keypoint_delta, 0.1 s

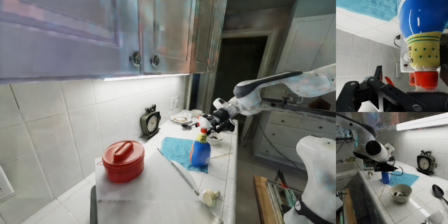R 187 306 592, -81 45 -37, 43 3 -90, 88. Camera 504, 1 34 94, 100 -4 0

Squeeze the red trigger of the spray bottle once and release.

R516486513504503494502502503
